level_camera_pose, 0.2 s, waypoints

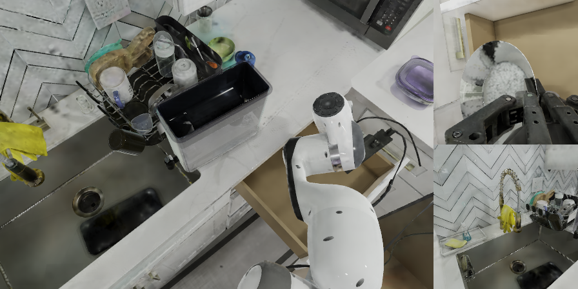R 412 853 402, 47 88 7, -75 44 -49, 4. Camera 1118, 0 89 45, 100 0 0
R603713351547588507425544451004

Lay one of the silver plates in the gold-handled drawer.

R607722352550586508427547450000
